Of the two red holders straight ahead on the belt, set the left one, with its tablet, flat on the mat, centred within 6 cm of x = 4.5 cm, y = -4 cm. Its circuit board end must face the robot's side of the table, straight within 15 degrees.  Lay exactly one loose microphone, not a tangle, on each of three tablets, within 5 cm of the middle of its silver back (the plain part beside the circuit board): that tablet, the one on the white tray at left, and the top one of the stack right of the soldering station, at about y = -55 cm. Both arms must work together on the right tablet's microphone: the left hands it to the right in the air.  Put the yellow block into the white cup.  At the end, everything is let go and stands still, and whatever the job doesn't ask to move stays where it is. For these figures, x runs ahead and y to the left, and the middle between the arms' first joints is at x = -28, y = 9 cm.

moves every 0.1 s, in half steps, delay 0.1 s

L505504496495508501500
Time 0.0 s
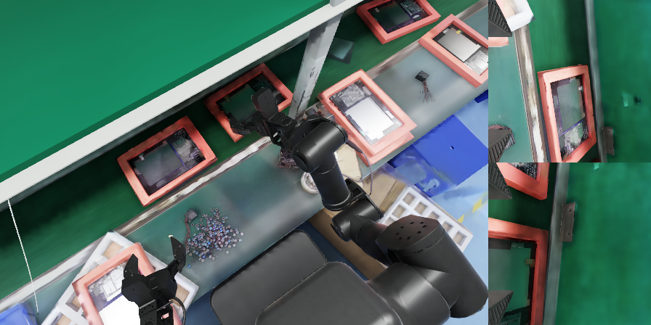C572 R494701362444558559573500568108e575691267 L432703253466559573591501542108e482688134

L511510493488516504500
L513512489483526508460
L519514488480532509460e402466476
L517516484478532510460e393458480
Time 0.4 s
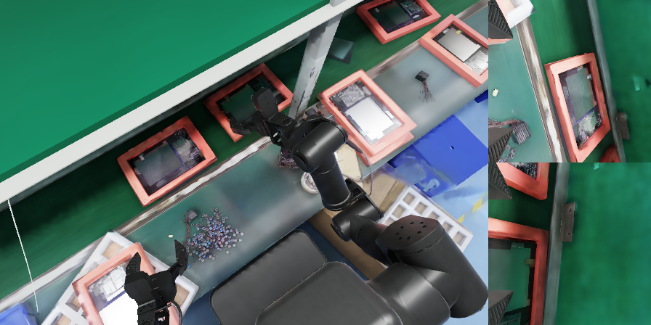C572 R494701362444558559573500568108e575691267 L435706251474565572596506528097e473686132

L510516483478530510460
L511514486478532510460
L513514487478532510460
L516516486478534510470e396434505
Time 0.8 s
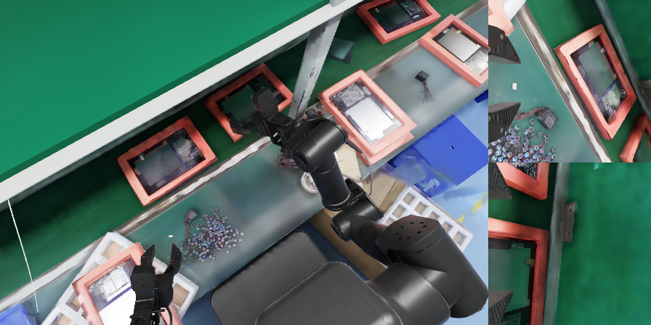C572 R494701362444558559573500568108e575691267 L438709248486574565599515504044e453677131

L517516487479534508484e396422509
L510516487478532510494
L517516487478532510500
L517516487478534510500e412410538
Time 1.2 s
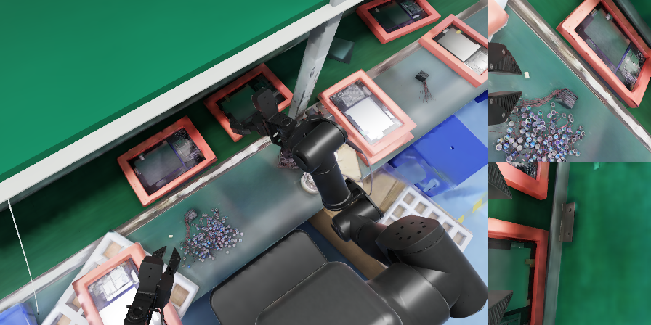C572 R494701362444558559573500568108e575691267 L442713245495583555596520478022e434663134

L517516487477534507500e415398544
L508516486478532510500
L514516485478532510500
L516514486478532510500
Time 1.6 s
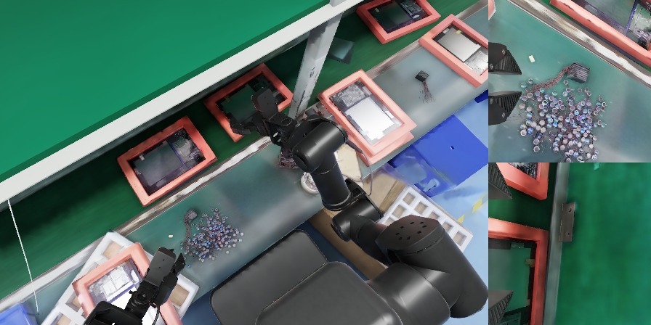C572 R494701362444558559573500568108e575691267 L446716242502591541586519453022e419649143

L519512488479534508500
L523514488479534508500e476486558
L523516486479534508500
L520516486479534508500
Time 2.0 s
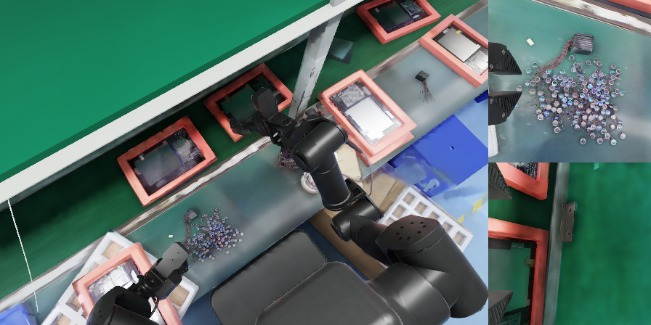C572 R494701362444558559573500568108e575691267 L449719239504597525572515432022e414646154

L521516485479532508500
L513512489485520505500
L510510492488516504500
L509510494488518504500
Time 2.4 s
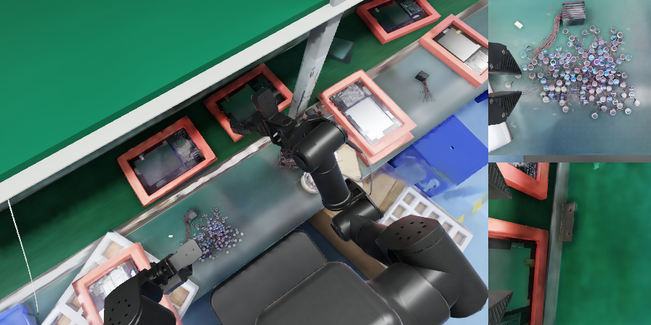C572 R494701362444558559573500568108e575691267 L452722237503599512557508419022e411644165

L512510491488520504500
L507508492491514504500
L509508494491514504500
L509508494491516504500
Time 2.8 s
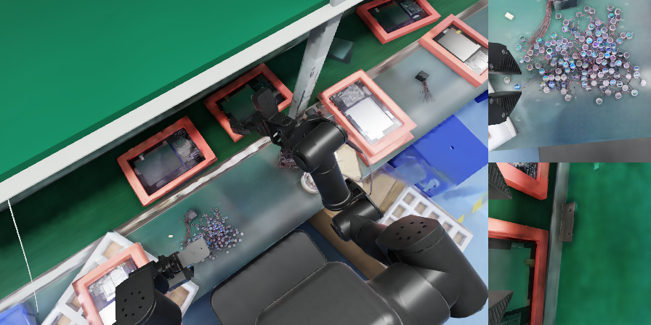C572 R494701362444558559573500568108e575691267 L454723235501600504548503412022e410642171

L508506495491514504500
L502504497496506502500
L500500500
hold
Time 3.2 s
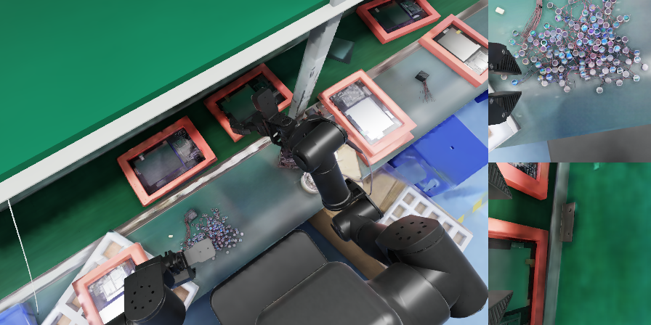C572 R494701362444558559573500568108e575691267 L455724235500600500541500409022e410640176

hold
hold
L499506502500500500494
L499512502500500500494
L500516500500500500495
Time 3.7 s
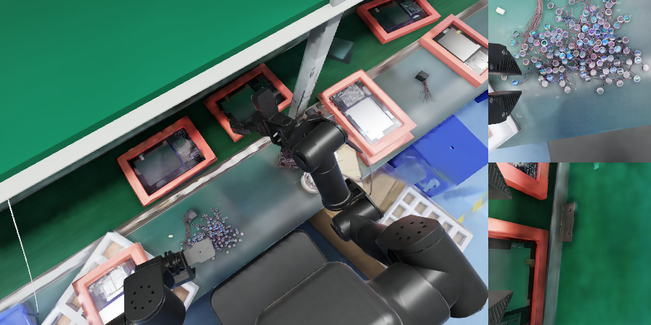C572 R494701362444558559573500568108e575691267 L455725235500600500541500409019e410640175

L501516498
L501516498
L500516500
L500518500
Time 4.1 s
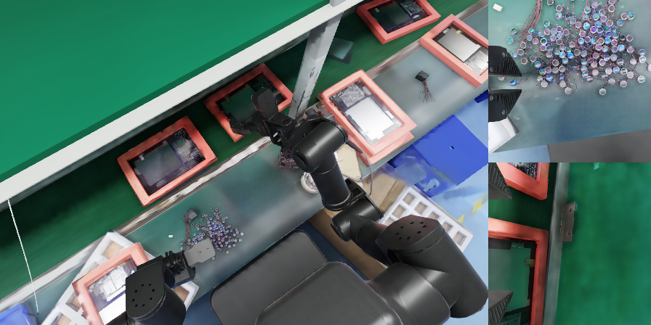C572 R494701362444558559573500568108e575691267 L455728234500600500541500409016e410642175

L502516501
L503512499
L503510499
L503510499
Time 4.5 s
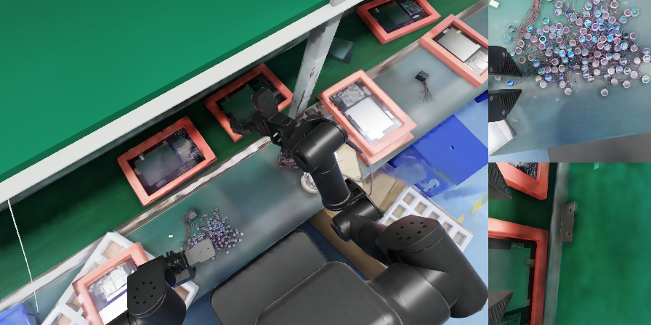C572 R494701362444558559573500568108e575691267 L455730234500600500541500409016e410643175

L502510501
L502510501
L502510501
L504510500
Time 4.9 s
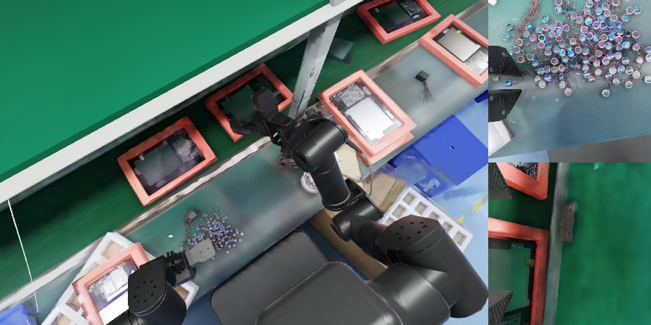C572 R494701362444558559573500568108e575691267 L454732234500600500542500409016e411643175

L504508500
L502508501
L500500500
hold
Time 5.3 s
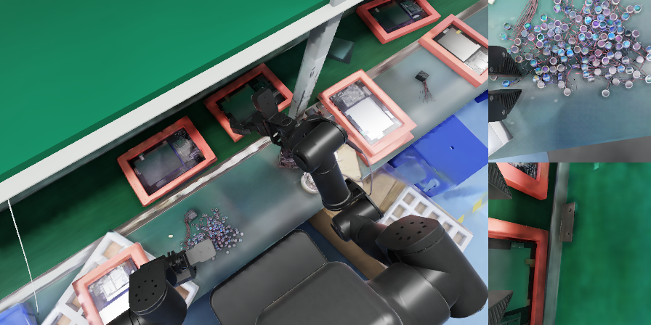C572 R494701362444558559573500568108e575691267 L455733235500600500541501409016e411644175

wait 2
L500502500
L500504500
L500504500500500500494
L500504500500500500494
L500504500500500500494
L500504500500500500492
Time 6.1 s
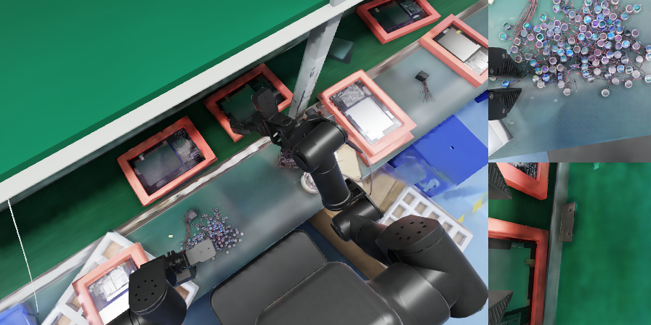C572 R494701362444558559573500568108e575691267 L455733235500600500541500409013e411644175

L500504500500500500493
L498504499500500500494
L498502499500500500495
L498502499500498500495
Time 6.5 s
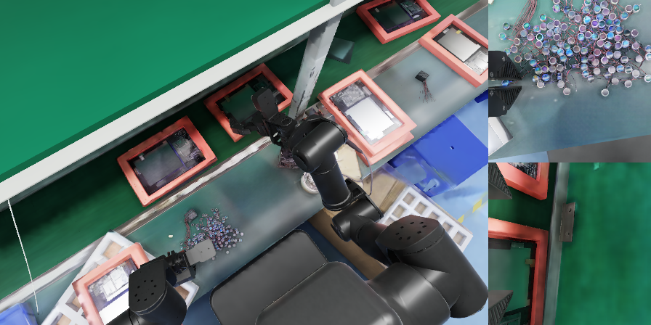C572 R494701362444558559573500568108e575691267 L455733235500600500541500409008e411644175

L498502499500498500495
L498502499500500500504
hold
hold
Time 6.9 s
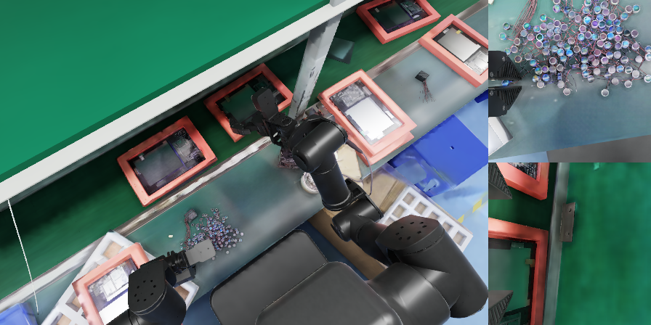C572 R494701362444558559573500568108e575691267 L455733235500600501541500409008e411644175

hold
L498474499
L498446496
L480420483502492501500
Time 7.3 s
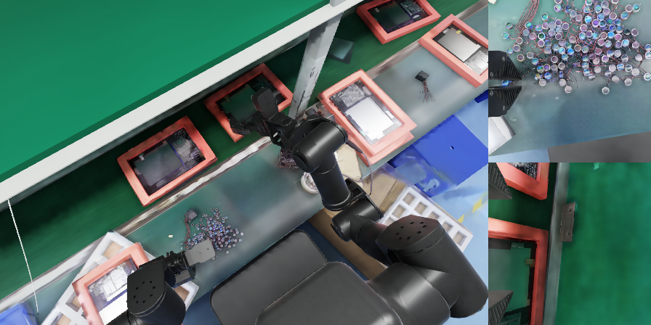C572 R494701362444558559573500568108e575691267 L455730234500600500541499409008e410642173

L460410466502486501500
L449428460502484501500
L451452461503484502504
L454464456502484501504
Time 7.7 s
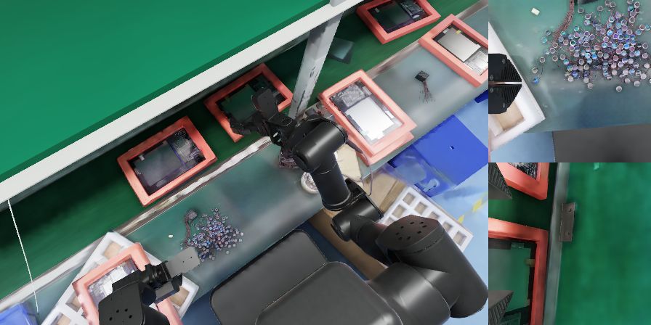C572 R494701362444558559573500568108e575691267 L447715227500600500549500413002e410634162

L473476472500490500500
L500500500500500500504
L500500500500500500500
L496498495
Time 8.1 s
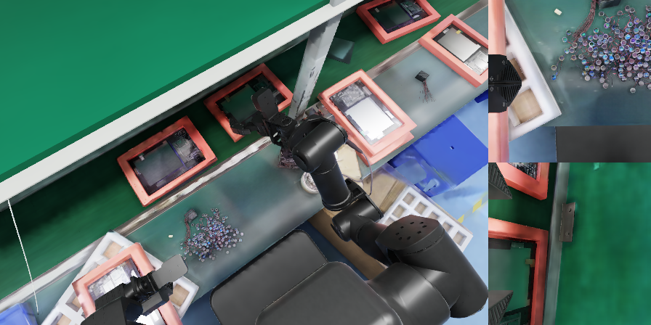C572 R494701362444558559573500568108e575691267 L443712222500600500554500416000e411631153

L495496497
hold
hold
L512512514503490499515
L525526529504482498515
